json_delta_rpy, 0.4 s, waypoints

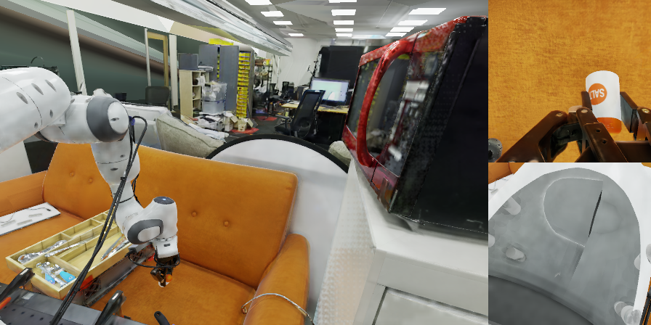R 503 -54 64, -7 1 -100, 99 -16 -7, 30. Camera -134 -465 838, 92 19 -35, 22 -97 6

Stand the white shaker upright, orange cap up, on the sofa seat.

{"arm": {"position": {"x": 5.3, "y": -15.6, "z": -5.6}, "rotation": {"roll": -21.8, "pitch": 3.2, "yaw": 1.1}, "grip": 0.00}}
